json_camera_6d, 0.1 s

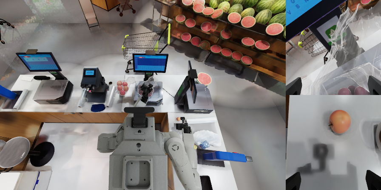R 421 337 1368, 0 0 100, 100 -2 0, 79. L 49 -117 1398, 16 -72 68, 83 47 30, 81. Camera 1471, -1 -48 -88
{"right": {"position": [0.421, 0.337, 1.368], "rotation": [-0.022, -1.000, 0.002, 1.000, -0.022, 0.004], "gripper": 0.079}, "left": {"position": [0.049, -0.117, 1.398], "rotation": [0.534, -0.517, -0.669, 0.830, 0.471, 0.299], "gripper": 0.081}}

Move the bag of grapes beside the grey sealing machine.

{"right": {"position": [0.422, 0.336, 1.368], "rotation": [-0.027, -1.000, -0.006, 1.000, -0.027, 0.004], "gripper": 0.079}, "left": {"position": [0.076, -0.122, 1.401], "rotation": [0.585, -0.503, -0.636, 0.801, 0.484, 0.353], "gripper": 0.080}}
